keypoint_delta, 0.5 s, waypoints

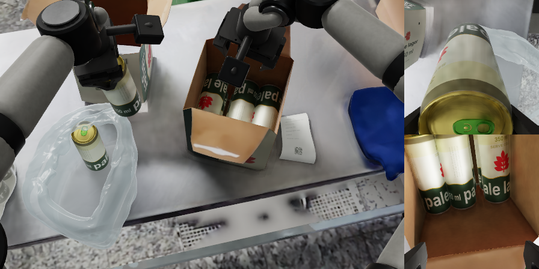R 79 774 542, -8 99 8, -92 -10 39, 69. L -162 709 470, 7 99 9, 23 7 -97, 56. Camera 1100, 0 90 44, 100 0 0

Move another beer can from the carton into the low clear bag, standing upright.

R506507497520493532521504513 L489506518483496488482508465
